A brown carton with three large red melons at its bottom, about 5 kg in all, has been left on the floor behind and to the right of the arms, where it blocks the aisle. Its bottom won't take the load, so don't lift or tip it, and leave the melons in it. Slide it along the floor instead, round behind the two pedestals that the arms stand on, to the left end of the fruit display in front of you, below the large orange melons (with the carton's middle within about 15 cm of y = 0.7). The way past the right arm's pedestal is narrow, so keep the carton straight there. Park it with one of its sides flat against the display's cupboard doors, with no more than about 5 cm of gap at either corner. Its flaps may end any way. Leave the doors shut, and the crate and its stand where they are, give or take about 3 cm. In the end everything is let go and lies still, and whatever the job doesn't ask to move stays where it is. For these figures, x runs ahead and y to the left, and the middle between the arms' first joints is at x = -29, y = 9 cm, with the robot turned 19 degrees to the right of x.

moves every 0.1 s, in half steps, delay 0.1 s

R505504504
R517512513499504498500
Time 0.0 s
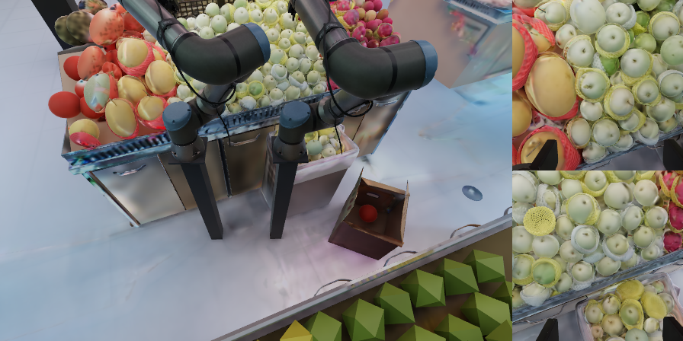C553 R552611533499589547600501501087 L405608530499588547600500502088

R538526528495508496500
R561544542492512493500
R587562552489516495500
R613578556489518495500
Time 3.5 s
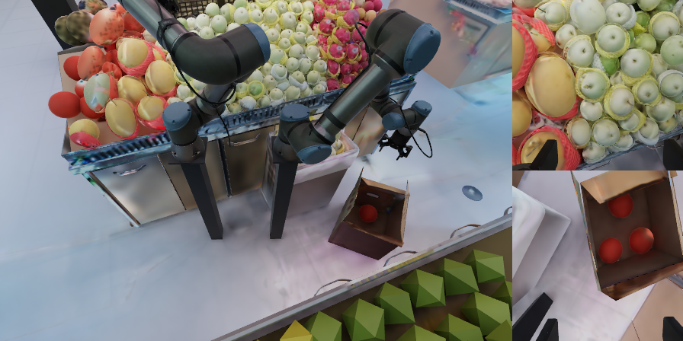C553 R675744452499600500576500436087 L405608530499588547600500502088

R569608485499488504500
R573636477499488504500
R573662469498484506500
R566686461498484506500
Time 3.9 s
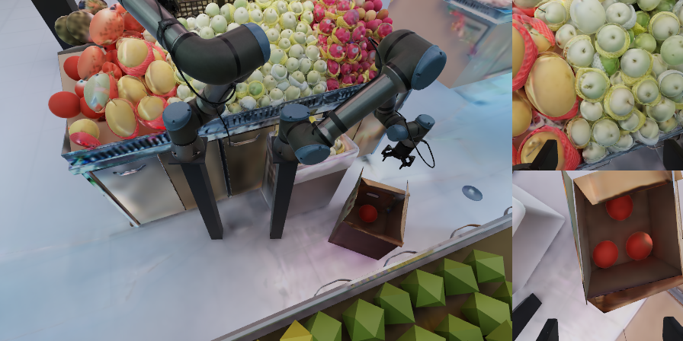C553 R687764449497600499581502441087 L405608530499588547600500502088

R554706451498482506500
R535722444498482506500
R516730436500482506500
R494732434500482506500
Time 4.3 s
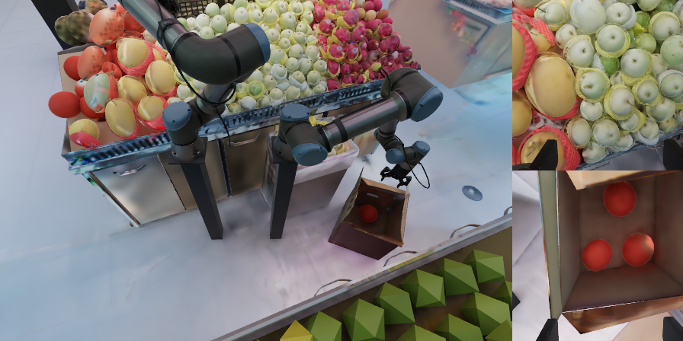C553 R695796442494600498586504449087 L405608530499588547600500502088

R476726431500484506500
R459712434500484506500
R447692437500486506500
R441666445501488504500
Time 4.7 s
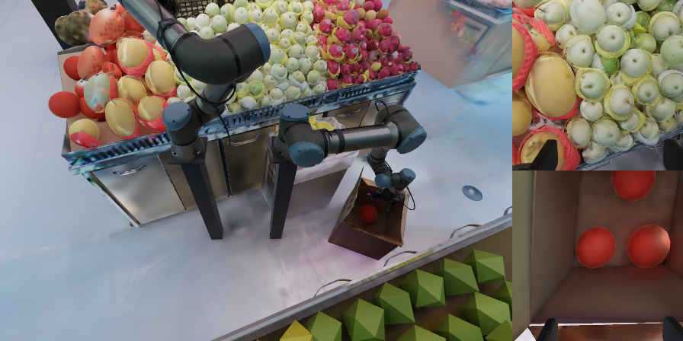C553 R691841428490599497591508460087 L405608530499588547600500502088

R442638454501490504500
R454602466501492502500
R471562479
R486526492
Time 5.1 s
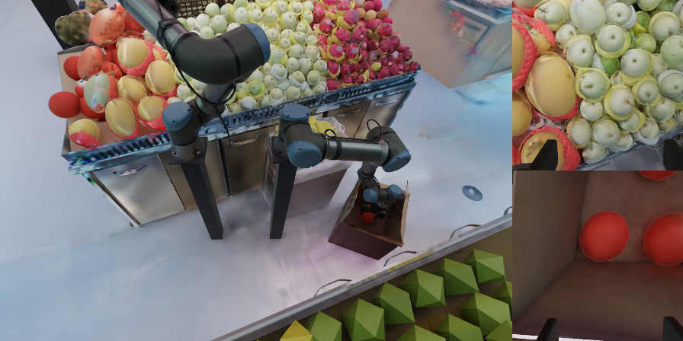C553 R681864420488599497593511465087 L405608530499588547600500502088

R498506499
hold
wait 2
R499508502501500502500
R496530507507498506500
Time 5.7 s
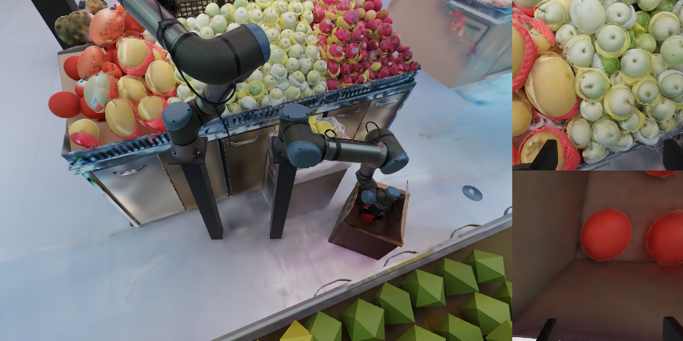C553 R680866420488599497593511466087 L405608530499588547600500502088

R487558517516498511500
R477580522523498515500
R469590527528500518500
R463588529530500519500
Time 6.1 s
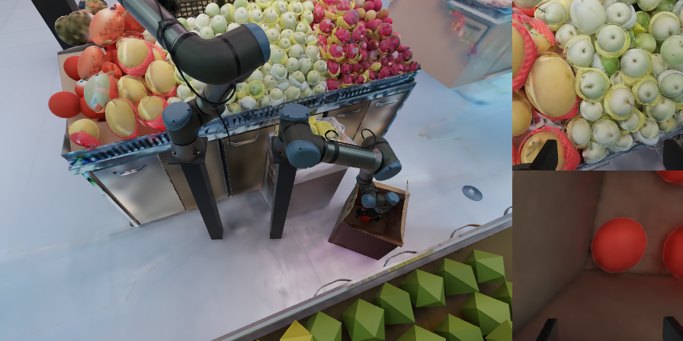C553 R678876423481598507593521468087 L405608530499588547600500502088

R458578530532500518500
R457562527529500515500
R465544521524500511500
R475526514514502508500
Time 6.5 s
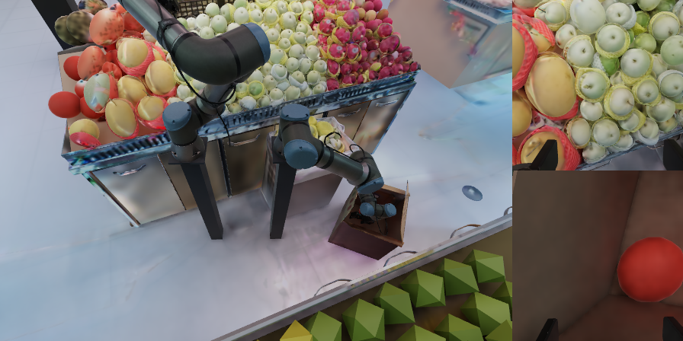C553 R671890428471592525590536473087 L405608530499588547600500502088

R488510505507500504500
R496502501
hold
hold
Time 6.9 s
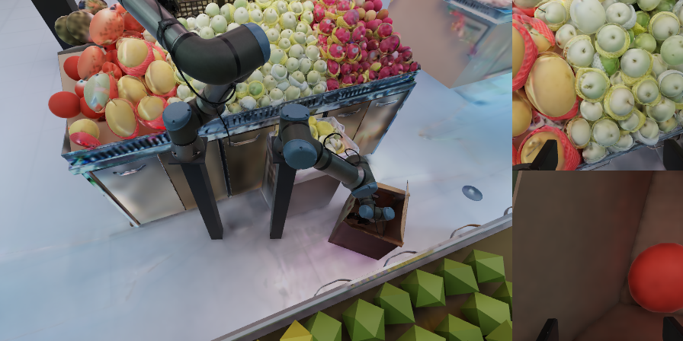C553 R669892429468590529589539475087 L405608530499588547600500502088

R504498499
R504498499
R504498499
hold
hold
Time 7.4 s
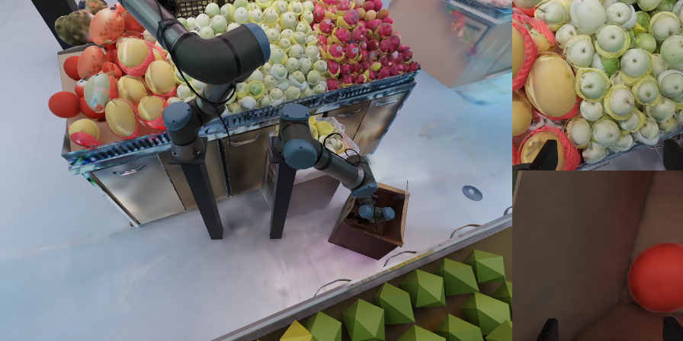C553 R669892429468590529589539475087 L405608530499588547600500502088

R497500503
R492500506501502498500
R489502509
R488502511
R488504511
R487502511
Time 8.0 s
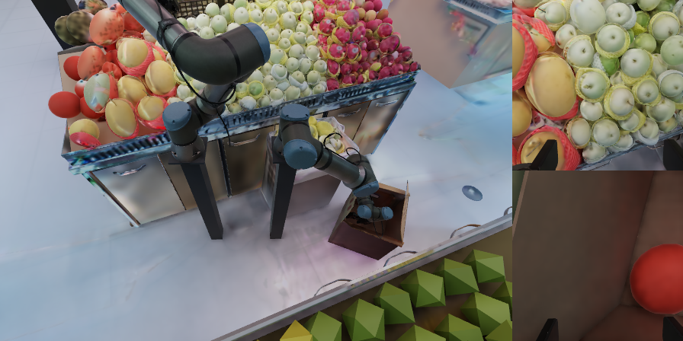C553 R667892430469590530589539474087 L405608530499588547600500502088

R488502511
R486502513500502500500
R483502514500504500500
R481502515500506500500
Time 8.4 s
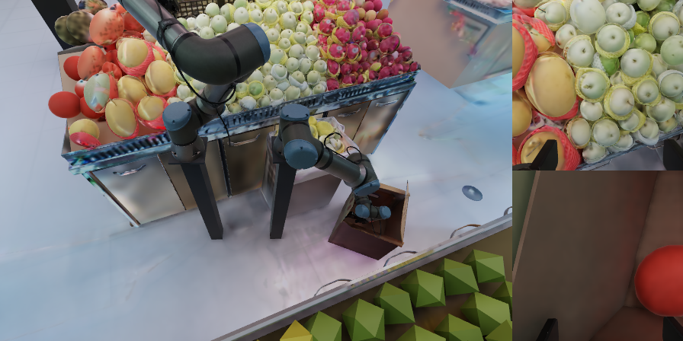C553 R665893432469590530589538474087 L405608530499588547600500502088

R476502518501506502500
R469504520501508502500
R465502521501508502500
R462502522499508502500
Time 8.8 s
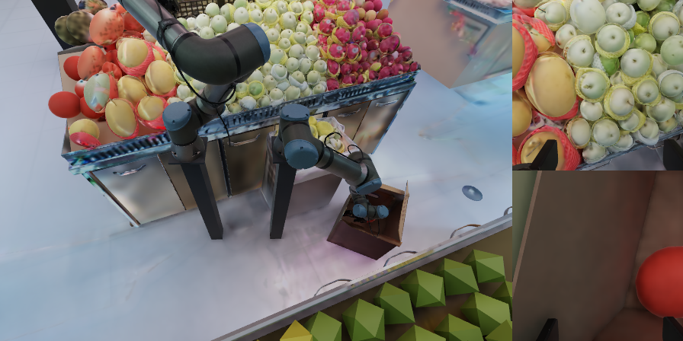C553 R663892434471591531588538471087 L405608530499588547600500502088

R450508529499510502500
R444506536499512502500
R463506529501508502500
R436508542501512504500
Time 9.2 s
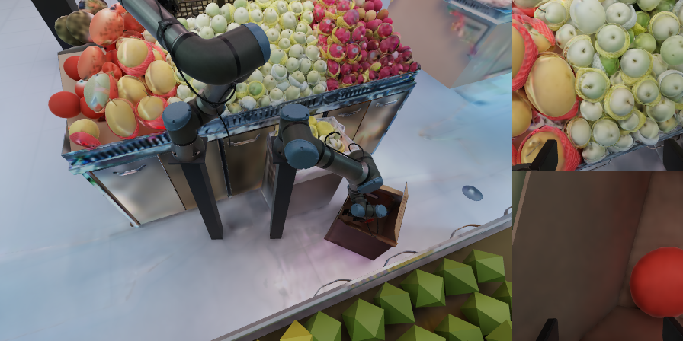C553 R659892437473591532587537467087 L405608530499588547600500502088

R470502525502508501500
R466502524499508502500
R451506534499510502500
R446508543501512502500
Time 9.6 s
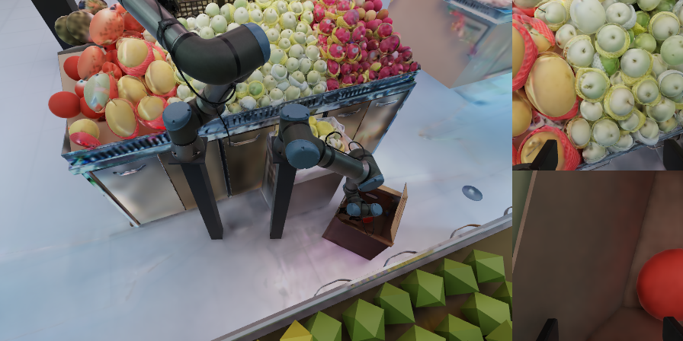C553 R655893440474591533585538463087 L405608530499588547600500502088

R464506529502508501500
R459506534501508502500
R475504514
R470504518499504502500
